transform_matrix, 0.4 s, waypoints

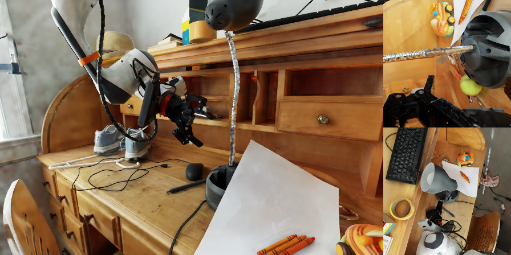R 645 -150 155, 12 -89 -45, -6 45 -89, 89. Camera 276 -481 277, 67 71 -21, 73 -69 -2
matrix: -0.991 -0.055 0.119 0.645 -0.132 0.447 -0.885 -0.150 -0.005 -0.893 -0.450 0.155; gripper: 0.089

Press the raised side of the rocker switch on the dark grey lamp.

done
